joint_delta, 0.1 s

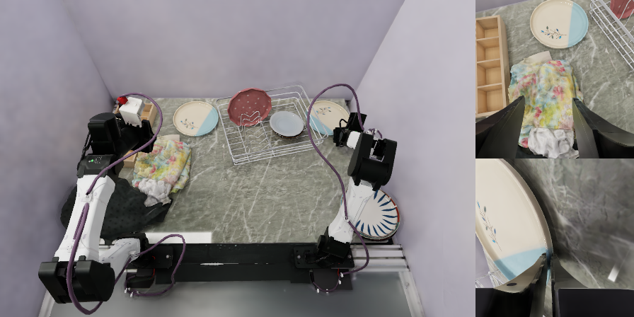R joints -19 126 78 0 4 71, 521 -457 19, 63 -28 -73, -77 -9 -63, 7. L joints 2 59 59 -27 16 8, 326 281 280, 87 -23 -43, -26 -97 0, 54. Camera -174 3 955, 52 -2 -85, -1 -100 2

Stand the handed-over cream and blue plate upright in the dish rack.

R495463539422493495493
